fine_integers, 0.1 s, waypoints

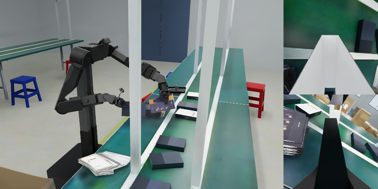R 325 -126 132, 94 13 -32, 27 -86 44, 30. L 591 -57 168, 33 -35 -88, 12 -91 41, 35. Camera 993 -1665 832, -32 88 -34, 94 34 0
32511,-12577,13244,22808,7356,17026,2998,59121,-5737,16809,27021,2636,4221,3462

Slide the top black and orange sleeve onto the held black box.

32524,-12577,13234,22712,7310,17052,0,59248,-5873,16956,26952,2690,4280,3184
